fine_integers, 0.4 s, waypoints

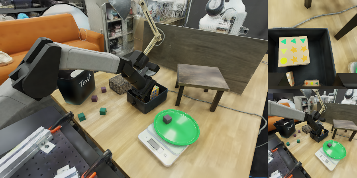R 607 -117 39, 58 -24 -78, -24 -96 12, 26. Camera 188 -396 473, 62 52 -59, 64 -77 0
60717,-11719,3896,27810,-2774,9392,2565

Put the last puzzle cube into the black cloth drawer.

61402,-11967,4076,27573,-3001,9718,0
